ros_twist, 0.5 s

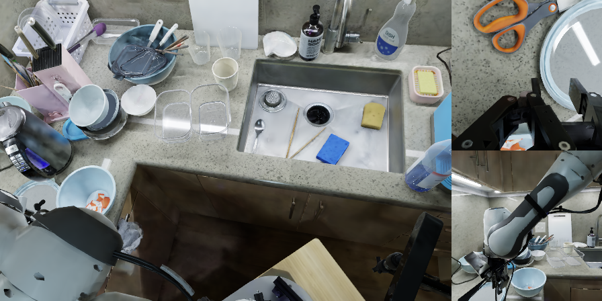R 598 325 92, 12 2 -99, 98 17 12, 38. Camera 50 -117 964, 42 -15 -89, -53 -84 -11

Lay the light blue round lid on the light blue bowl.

twist: {linear: {x: 0.001, y: 0.000, z: -0.002}, angular: {x: 0.00, y: 0.00, z: 0.00}}
gripper: {position: 0.037}
